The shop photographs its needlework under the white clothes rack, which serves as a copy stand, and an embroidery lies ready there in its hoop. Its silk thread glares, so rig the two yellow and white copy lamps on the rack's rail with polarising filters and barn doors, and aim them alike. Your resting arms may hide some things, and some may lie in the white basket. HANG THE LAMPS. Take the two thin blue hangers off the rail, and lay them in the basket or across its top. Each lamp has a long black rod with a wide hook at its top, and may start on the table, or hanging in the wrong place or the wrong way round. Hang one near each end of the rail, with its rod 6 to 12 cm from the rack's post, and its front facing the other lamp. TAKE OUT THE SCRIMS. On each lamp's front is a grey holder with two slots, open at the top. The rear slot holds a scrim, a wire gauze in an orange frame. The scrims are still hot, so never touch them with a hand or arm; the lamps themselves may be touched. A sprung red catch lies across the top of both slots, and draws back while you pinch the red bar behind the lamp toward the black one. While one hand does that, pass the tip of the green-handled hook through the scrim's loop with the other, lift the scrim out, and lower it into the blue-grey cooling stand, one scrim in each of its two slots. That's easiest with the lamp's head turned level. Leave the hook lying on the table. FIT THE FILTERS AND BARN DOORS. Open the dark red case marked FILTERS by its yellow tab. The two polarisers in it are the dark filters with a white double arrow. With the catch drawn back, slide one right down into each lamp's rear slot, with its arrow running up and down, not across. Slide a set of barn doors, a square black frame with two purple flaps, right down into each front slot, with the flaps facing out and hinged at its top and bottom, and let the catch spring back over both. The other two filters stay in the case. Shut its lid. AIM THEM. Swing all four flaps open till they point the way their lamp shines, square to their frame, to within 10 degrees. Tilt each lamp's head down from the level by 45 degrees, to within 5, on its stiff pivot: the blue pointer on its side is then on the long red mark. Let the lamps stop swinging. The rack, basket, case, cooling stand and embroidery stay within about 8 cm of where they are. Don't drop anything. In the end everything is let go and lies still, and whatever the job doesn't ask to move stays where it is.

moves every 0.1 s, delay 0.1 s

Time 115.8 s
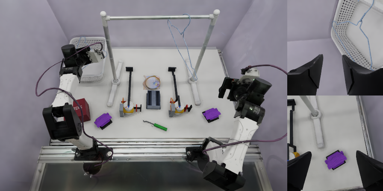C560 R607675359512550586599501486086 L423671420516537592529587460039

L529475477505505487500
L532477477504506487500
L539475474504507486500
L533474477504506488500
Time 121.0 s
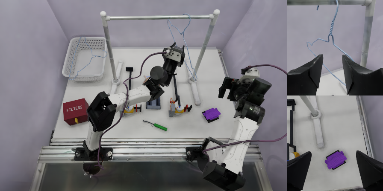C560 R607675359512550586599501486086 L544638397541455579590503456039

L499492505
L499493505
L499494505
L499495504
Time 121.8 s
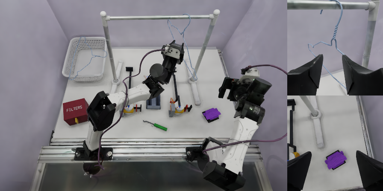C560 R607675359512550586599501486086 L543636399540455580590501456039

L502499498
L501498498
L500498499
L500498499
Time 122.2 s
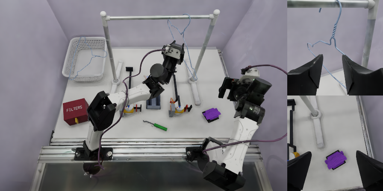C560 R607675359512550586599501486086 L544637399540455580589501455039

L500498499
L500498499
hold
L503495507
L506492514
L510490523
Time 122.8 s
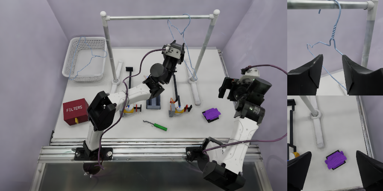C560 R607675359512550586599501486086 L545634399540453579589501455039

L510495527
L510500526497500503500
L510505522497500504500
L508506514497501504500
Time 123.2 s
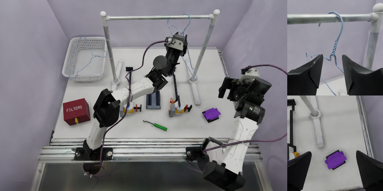C560 R607675359512550586599501486086 L547630407539452579590500456039

L507505511498501503500
L506505510498500502500
L505502511
L504502512
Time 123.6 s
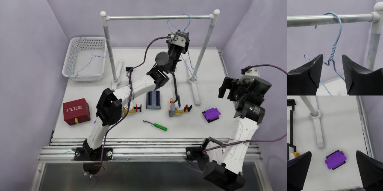C560 R607675359512550586599501486086 L549629409540453579589501455039

L504503512
L503502512
L502503509
L502505507498500502500
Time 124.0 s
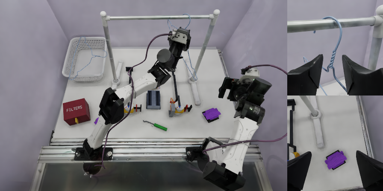C560 R607675359512550586599501486086 L550628412540453579590501456039

L501507505498500502500
L501507504
L500506504
L500506504
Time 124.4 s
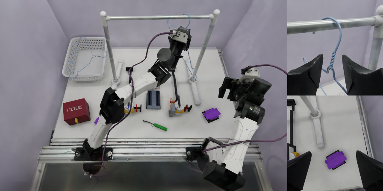C560 R607675359512550586599501486086 L550628412540454579589502455039

L500505503
L500505502499500500460
L500503501499500500460
L500501500499500500474
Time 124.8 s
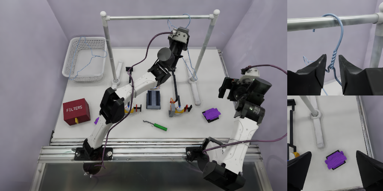C560 R607675359512550586599501486086 L550629413540455579590502455012

L500501500500500500488
L500501500500500500488
L500501500500500500488
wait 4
L504495494
L507490488500499501490
L508481484
L506471483
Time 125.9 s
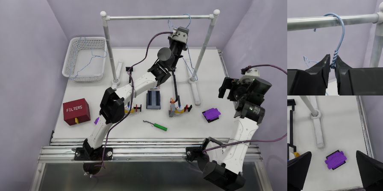C560 R607675359512550586599501486086 L551629413541456580589502455012

L502466485
L497467490500499500490
L495479496
L498492499
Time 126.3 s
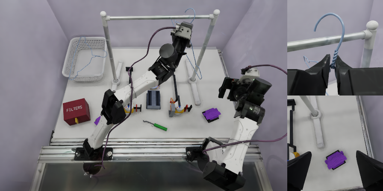C560 R607675359512550586599501486086 L552618408541453578589500454012

L500501501499498502490
L501503501
hold
L498496499
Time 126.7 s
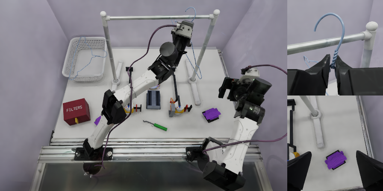C560 R607675359512550586599501486086 L553620409542456579589502454012

L496493498
L497492497
L498494498
L499496498
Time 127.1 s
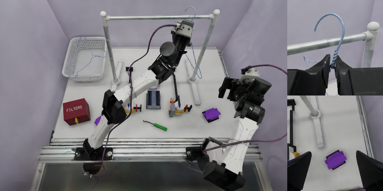C560 R607675359512550586599501486086 L552619409540455580589501455012

hold
L501502499
L501502500
hold
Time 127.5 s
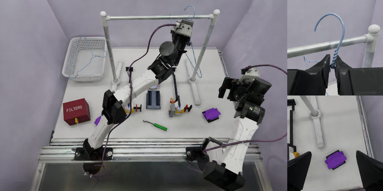C560 R607675359512550586599501486086 L551618409540455580590501456012

L502498489
L503493478501501499490
L507493465
L508488453
L499474452503500495490
L494474452503499493490
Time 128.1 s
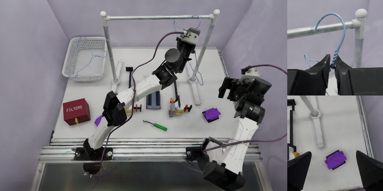C560 R607675359512550586599501486086 L560626399544460580588505454012

L489476455504498492490
L486481461503497492490
L483486460499499495490
L480489459496501497490
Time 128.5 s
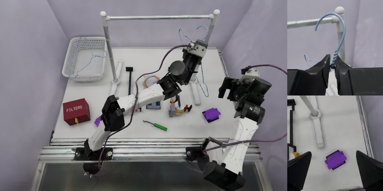C560 R607675359512550586599501486086 L563628388544460580588505454012

L477488459494502498490
L469482457491504499490
L464483458488505501490
L465490466487505503490
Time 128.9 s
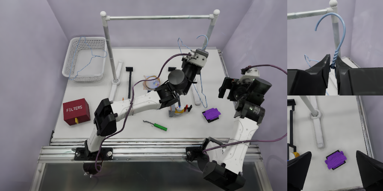C560 R607675359512550586599501486086 L559629375549468581587506450012

L463499469486505506490
L463510472485506510490
L466521476485506513490
L463525482486504514490
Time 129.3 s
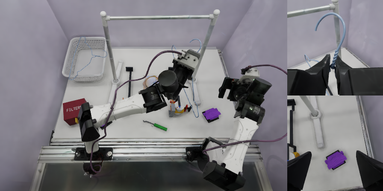C560 R607675359512550586599501486086 L548627367554481582584507446012

L459525488488502514490
L455527491488502514490
L464522492490502511490
L462521495491502511490
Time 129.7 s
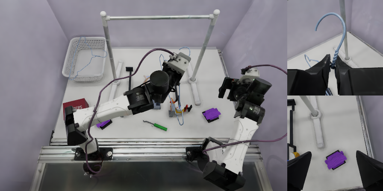C560 R607675359512550586599501486086 L537634364557497582582514444012

L460522496491501511490
L455528495490501514490
L463522495492501510490
L461520496493501510490
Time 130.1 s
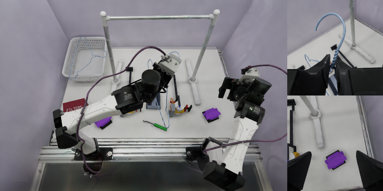C560 R607675359512550586599501486086 L526639363556509583580521444012

L460522497493501512490
L455526499492501515490
L463521499494501512490
L462521498494501512490
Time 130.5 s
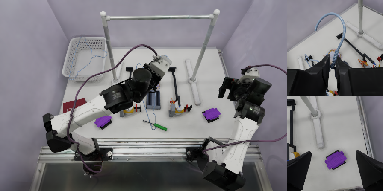C560 R607675359512550586599501486086 L516644364553520582578526443012

L460522498494501513490
L454526499493500515490
L462520499494500512490
L461519498494500513490
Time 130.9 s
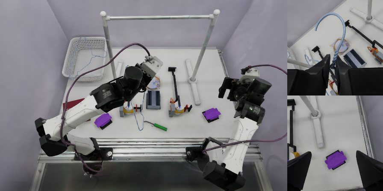C560 R607675359512550586599501486086 L504649365549530582575533443012

L461520499494501513490
L454523501493500515490
L462519499494500512490
L462515498494501512490
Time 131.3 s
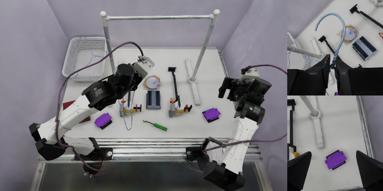C560 R607675359512550586599501486086 L493654367543540581572539442012

L461514498494501513490
L453513501494501514490
L449512501494500515490
L450510500494502515490
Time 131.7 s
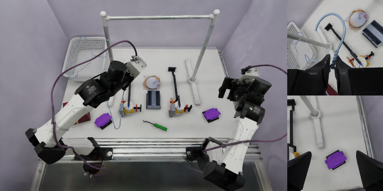C560 R607675359512550586599501486086 L481658369536550579567544441012

L452510500493503515490
L466506498495503511490
L468506501495504510490
L469507504494505511490
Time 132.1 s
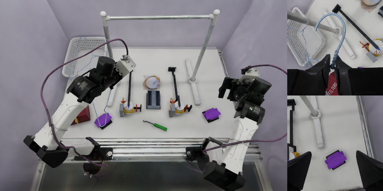C560 R607675359512550586599501486086 L469662371528560575561549438012

L460509509492504513490
L469507508494504510490
L473508509493506510490
L472510511493508510490
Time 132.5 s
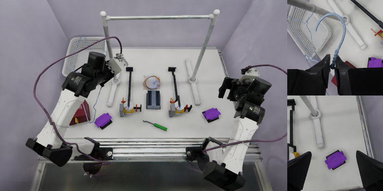C560 R607675359512550586599501486086 L457665375521567571555552435012

L464508515493508511490
L472506512495507509490
L476506513495509508490
L477506516495511508490
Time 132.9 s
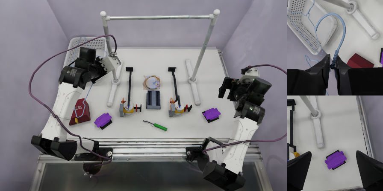C560 R607675359512550586599501486086 L447668380515573566548553430012

L470506522495511508490
L476506518496509506490
L481507520498512505490
L483506522499514505490
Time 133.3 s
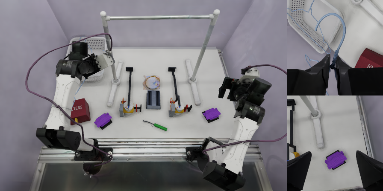C560 R607675359512550586599501486086 L438671387513578562539553425012

L478504530501514505490
L481503527501512504490
L484506530502513503490
L486505532504515502490
